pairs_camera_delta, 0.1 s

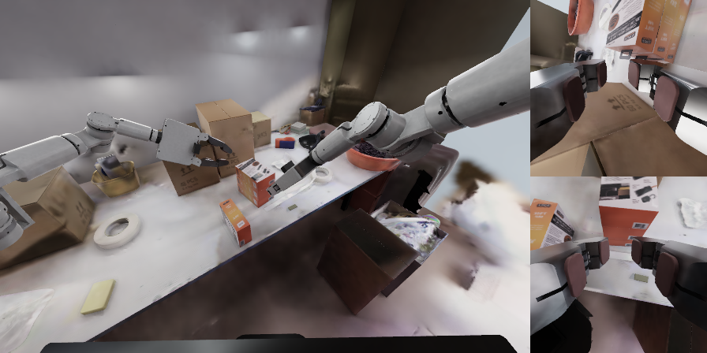R 42 47 723, -33 34 88, 74 -48 47, 45. L -177 -92 844, 75 18 64, -31 94 11, 45. Base. Camera 639, -2 -79 -62

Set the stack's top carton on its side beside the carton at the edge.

R: position x=-2 y=-3 z=+2 rotation rx=+0.2 ry=+0.0 rz=+0.1 grip=-1 | L: position x=+2 y=-3 z=+2 rotation rx=+0.7 ry=-0.2 rz=-0.3 grip=-1
